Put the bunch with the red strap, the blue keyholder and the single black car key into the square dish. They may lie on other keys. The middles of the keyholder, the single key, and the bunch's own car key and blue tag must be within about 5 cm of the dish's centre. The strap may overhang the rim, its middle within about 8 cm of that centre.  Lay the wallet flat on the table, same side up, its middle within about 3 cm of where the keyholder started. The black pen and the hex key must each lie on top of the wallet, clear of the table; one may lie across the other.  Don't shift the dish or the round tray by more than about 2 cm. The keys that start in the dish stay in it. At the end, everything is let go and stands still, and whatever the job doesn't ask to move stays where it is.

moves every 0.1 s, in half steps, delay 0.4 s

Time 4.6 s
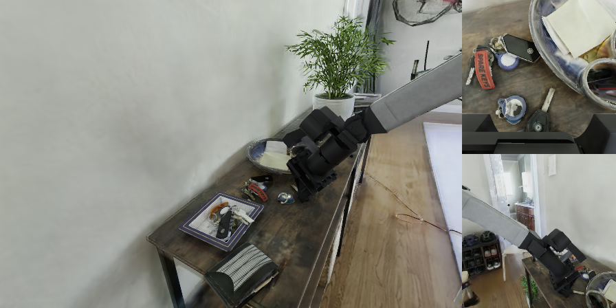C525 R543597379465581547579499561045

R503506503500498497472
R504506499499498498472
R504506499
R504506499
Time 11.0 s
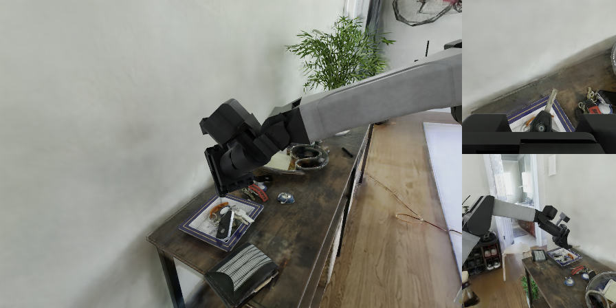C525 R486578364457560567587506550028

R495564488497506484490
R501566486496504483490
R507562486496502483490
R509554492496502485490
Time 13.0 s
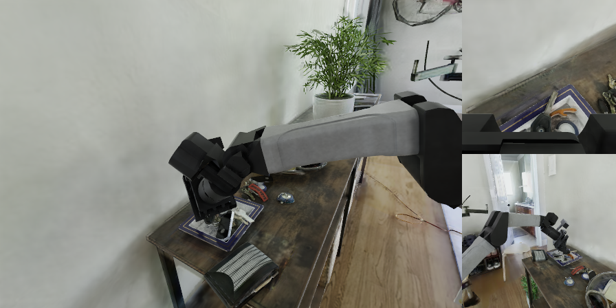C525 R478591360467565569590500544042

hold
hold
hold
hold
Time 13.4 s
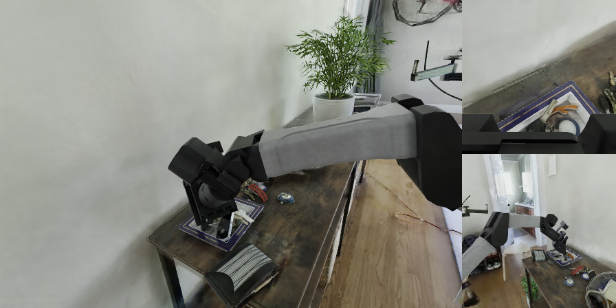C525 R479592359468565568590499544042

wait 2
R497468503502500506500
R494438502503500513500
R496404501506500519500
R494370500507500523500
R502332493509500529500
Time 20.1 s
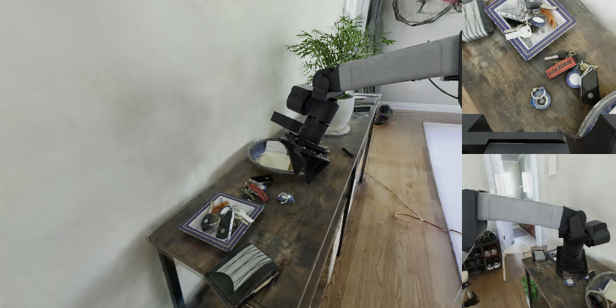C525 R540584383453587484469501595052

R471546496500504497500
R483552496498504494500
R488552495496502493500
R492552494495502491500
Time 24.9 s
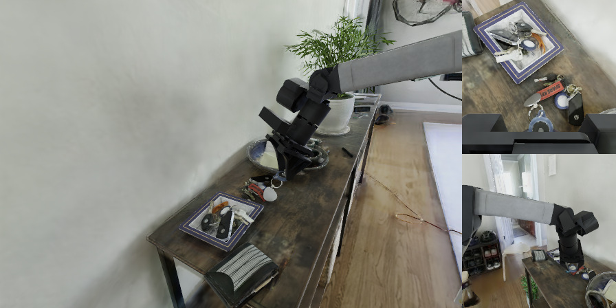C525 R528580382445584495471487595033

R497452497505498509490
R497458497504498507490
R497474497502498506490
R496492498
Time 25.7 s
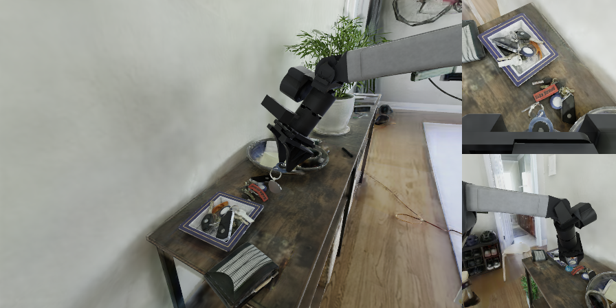C525 R528573382442582497471482594033

R500508500
R500508500
R501508502
R500508500
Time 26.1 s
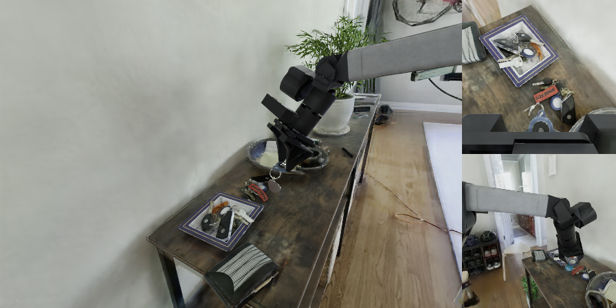C525 R528573381442581497470482594033

R500508500
R481504484493508501490
R461500470488514502490
R437496454485520504490
R421490447485524504490
R415488452484528506490
R438494476490526503490
R445498481490530503490
R444500477488532502490
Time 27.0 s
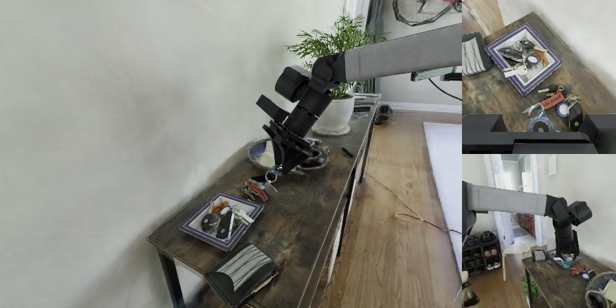C525 R523572375441581494474488596033

R433498473486536502490
R423500471487530503490
R423506471490526503490
R433524486494522502490
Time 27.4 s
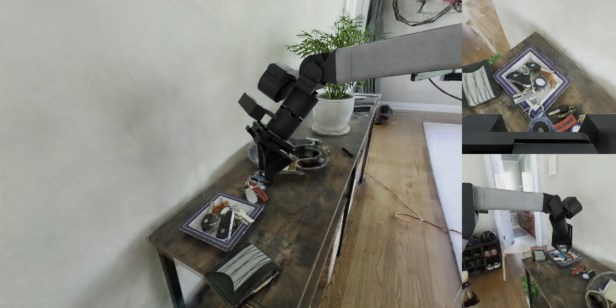C525 R513570367439579494482494598033

R440538501497518500490
R447552508500514497490
R449560511502512499490
R455562509503510500490
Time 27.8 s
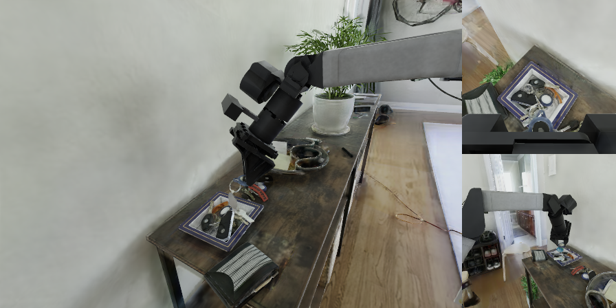C525 R502569360437577495492500600033

R458558506504508502490
R467542510504508502490
R469540510504506502490
R472538508503506500490
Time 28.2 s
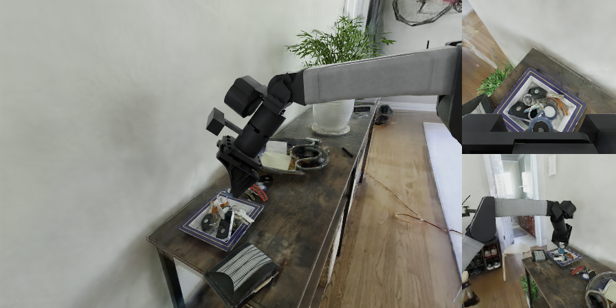C525 R494577359438578495496502600033

R472536508504506502490
R475528505503506500490
R480528504503506500490
R481530506502506499490
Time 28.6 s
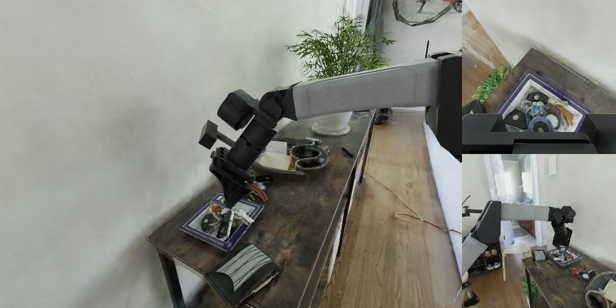C525 R490583359437578496496502600033

R484532506502506499490
R482534507503506497490
R484534506503506497490
R485530504503506497490
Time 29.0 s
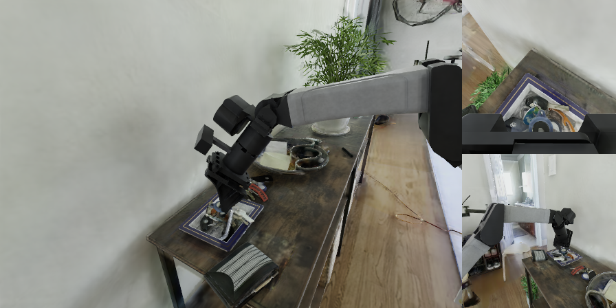C525 R488585359436577496496501600033

R488522505502506499490
R491516508502506499490
R491512508503506500490
R491512508502506499490
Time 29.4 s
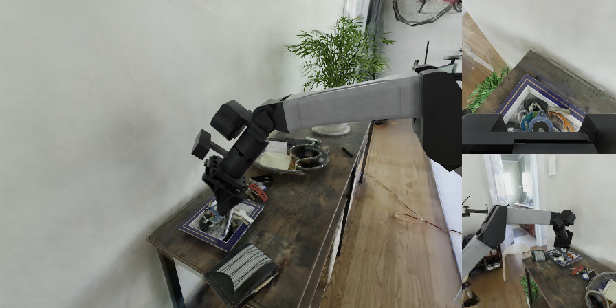C525 R486588359436577497496501600033

R494512508502506499518
R495512507502504499518
R497510503502504499517
R500506500
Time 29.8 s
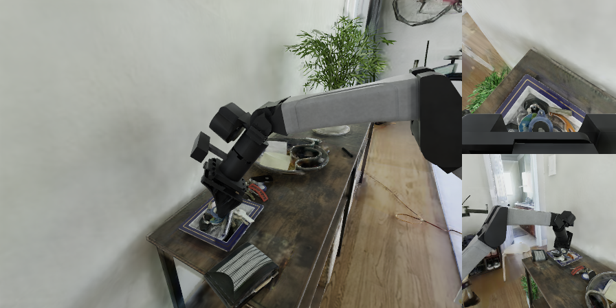C525 R485588359437577497496501600033

R502508499
R502508499
R503508497
R503506497
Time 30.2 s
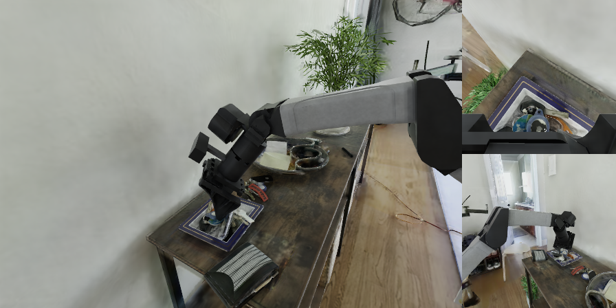C525 R484589360436577499499500600050

R503506497
R503506497
R503506497
R503506497
R503506497
R503506497
R503506497
R504506499
R503506497
R505506496
R506506498
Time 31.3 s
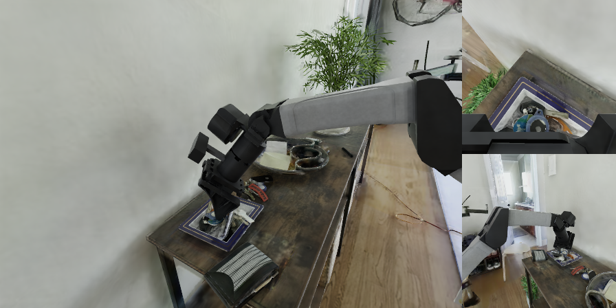C525 R484589360436577500499500600049

R506506498
R506504498
R507504496
R506504498
R506504498
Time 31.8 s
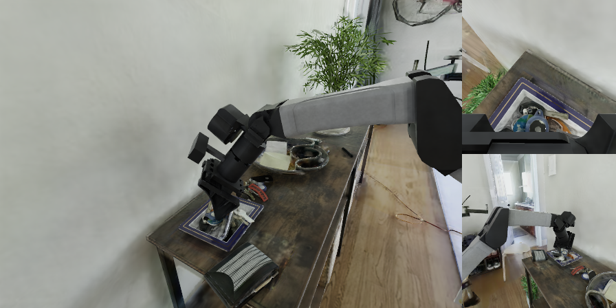C525 R484589360436577500499500600049

R503474497501500502500
R502444499504500507500
R504412499506500513500
R507380499509500516500
R513354500511500522500
R511330507515500530500
R503348510515502530500
R509364516512508527500
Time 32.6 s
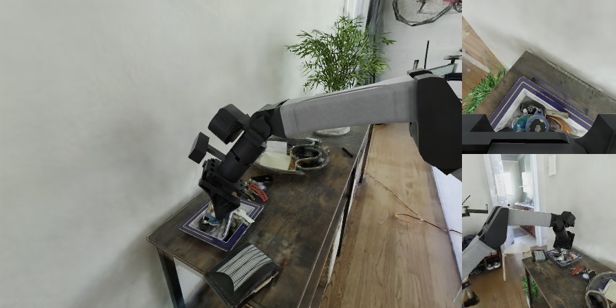C525 R485589359437577499499500600049

R521388519510514521500
R542428525503528510500
R553450534501538504500
R552470545501546502500
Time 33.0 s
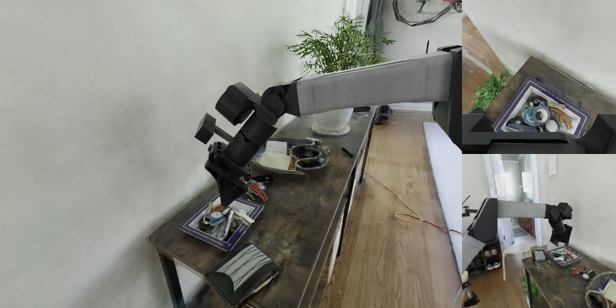C525 R489576357434575501499498600049

R548482556500548500500
R531474555504540505500
R527462563506544508500
R529452572508548509500
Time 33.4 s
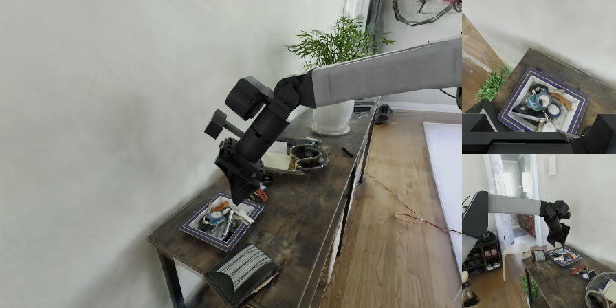C525 R497577356439579504509501600049

R531452583508554509493
R531450592509556508493
R519448578511544509500
R510452570509538511500
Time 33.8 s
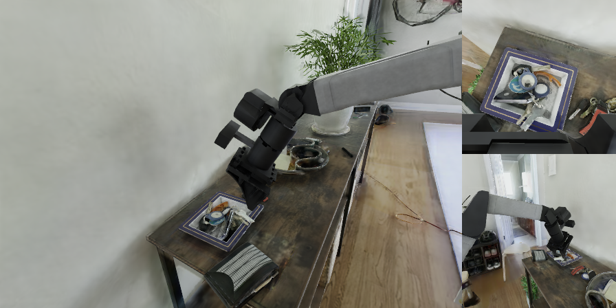C525 R505584360449585512527503596049

R499456564509532511495
R495462565509530511495
R496470564508528509500
R498472557508524509500
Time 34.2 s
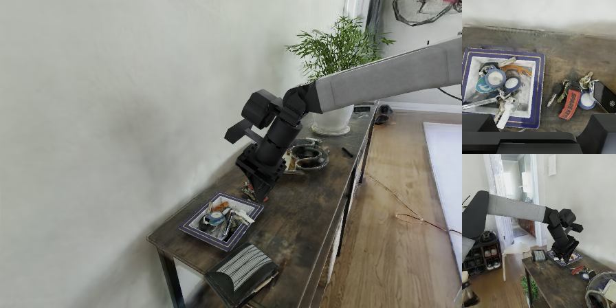C525 R512585368457587522548501588043

R497470552508520509500
R494466549509518511500
R490462550510518512500
R490462550510518512500
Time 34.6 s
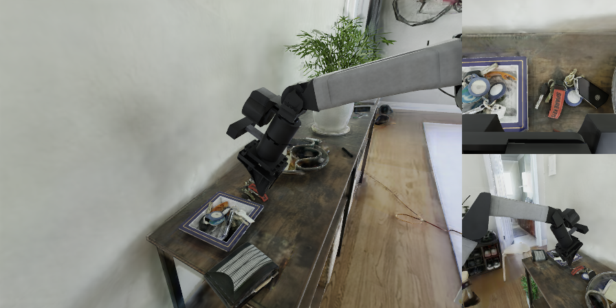C525 R514585373461588527558500581037

R490464550510516512500
R489462546510512512500
R490462540509510514500
R486458536510508515500
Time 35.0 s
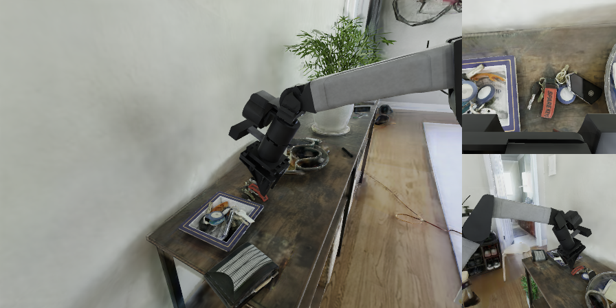C525 R516587375465589529563500578037

R483458535510506515500
R483458535510506515500
R483458535510506515500
R485462531512506514500
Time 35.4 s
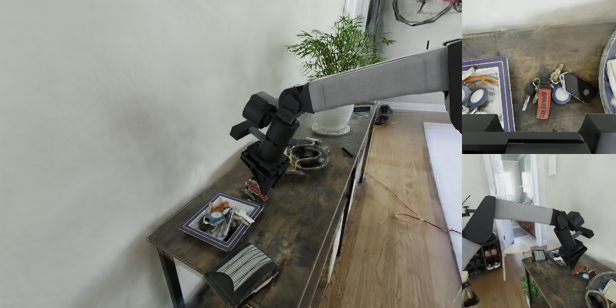C525 R517587377467590530566499575037

R488472523509504511500
R489480512506502508500
R491482505505500506500
R493482504
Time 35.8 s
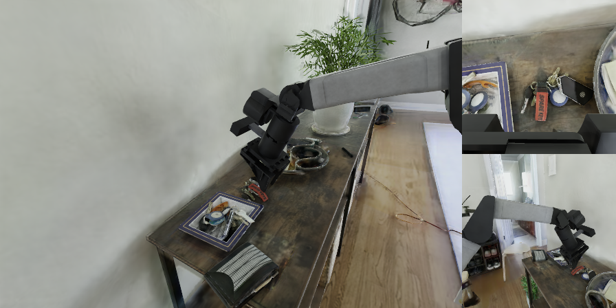C525 R516585379465588532567500574037

R496484501
R497486500
R499486498
R499488498
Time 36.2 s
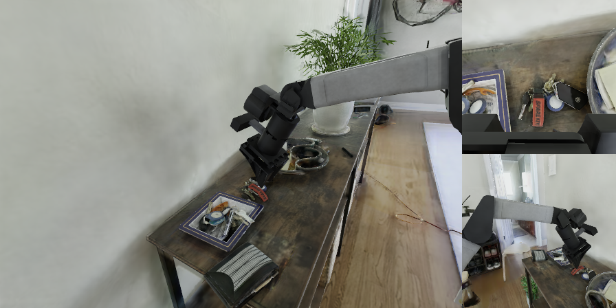C525 R515584381464587534568500573037

R499488498
R500492497
R500496497
hold
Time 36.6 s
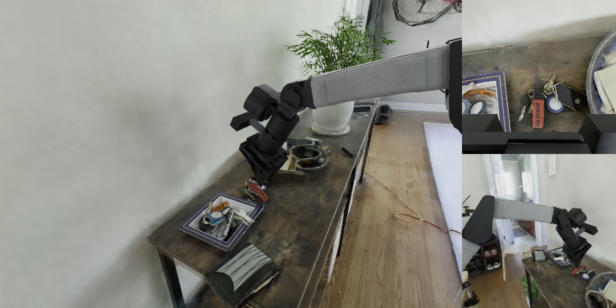C525 R515584382463586535568500573037

R500504497
R500504497
R502506499
R502504499
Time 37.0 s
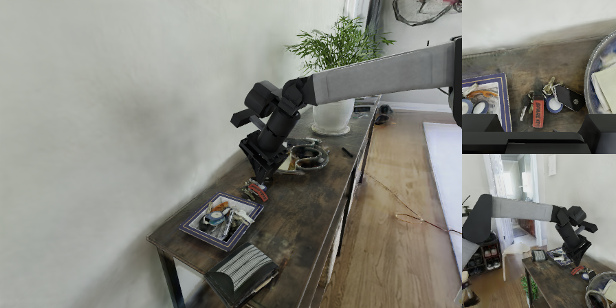C525 R514582382462585536568500573037

R502504499
R502504499
R502504499
R502504499
R485514513
R468524527501500502500
R469526526
R474552522
R480566517495500494500
R478566521495500494500
R485560516495500494500
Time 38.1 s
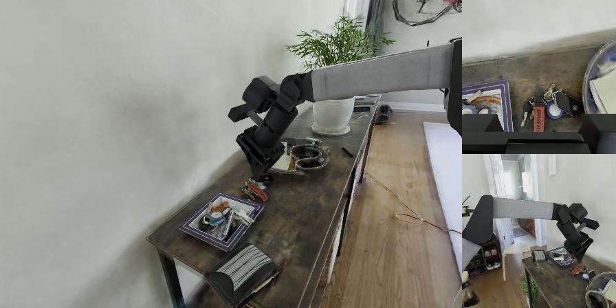C525 R511579384459583538568500573037

R491556511494500492500
R498554507492500491500
R503556503492500491500
R507560499491500489500
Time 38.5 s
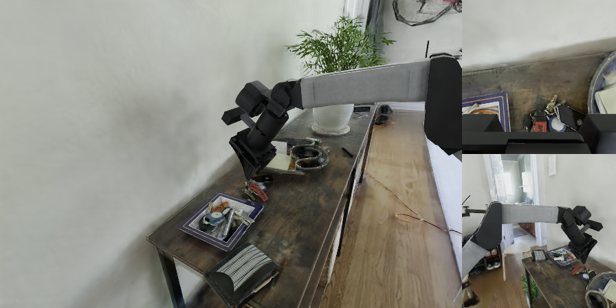C525 R506582388458582539568501573037

R510564497490500488500
R510566497490500488500
R510562497490500488500
R510554497491500489500
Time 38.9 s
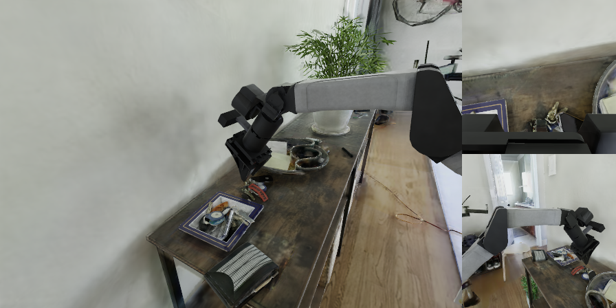C525 R504584389457582539568501573037

R509544498492500491500
R509540498494500492500
R509540498494500492500
R509542498494500492500
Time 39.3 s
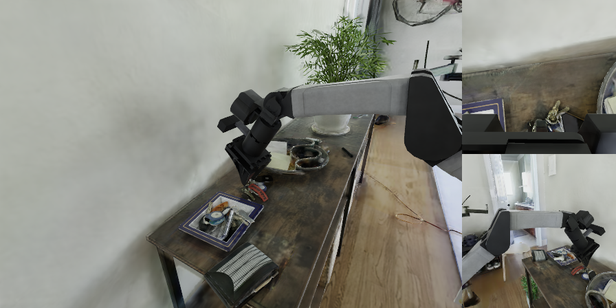C525 R504588389459583538568500573037

R509540498494500492500
R509528498495500494462
R506510500497500497462
R503500500500500500476
